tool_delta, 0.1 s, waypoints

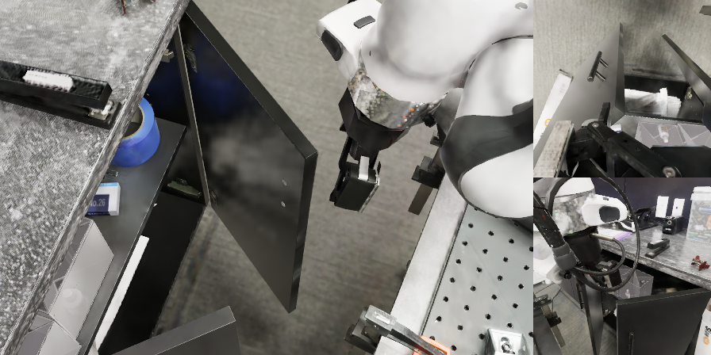R 87 710 363, -17 99 3, -18 0 -98, 83. Camera 725, 0 90 44, 100 0 0

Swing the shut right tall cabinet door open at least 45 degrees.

R502501498500500503501
